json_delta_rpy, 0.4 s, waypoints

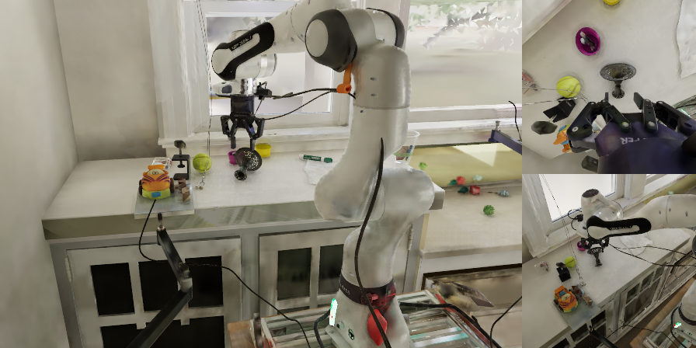R 527 175 103, -6 3 -100, -58 -81 1, 60. Camera -773 439 523, 91 -23 -36, -24 -97 0

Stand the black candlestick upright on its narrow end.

{"arm": {"position": {"x": -5.5, "y": 1.5, "z": -73.0}, "rotation": {"roll": 1.5, "pitch": 1.2, "yaw": 5.5}, "grip": 0.68}}
